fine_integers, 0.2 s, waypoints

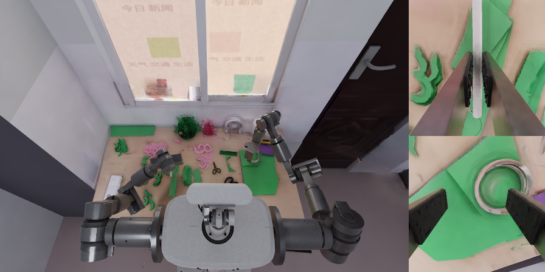R 499 -220 84, -1 0 -100, 86 -50 -1, 64. L 438 261 61, 24 6 -97, 20 -98 -1, 9. Camera -137 15 1276, 55 3 -84, 2 -100 -3
49908,-22024,8433,-27178,-15643,62,6397,43829,26148,6137,-30712,-3084,-3840,902

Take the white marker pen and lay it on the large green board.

49783,-22088,8204,-27175,-15634,59,6357,43864,26029,6128,-30742,-2949,-3853,0
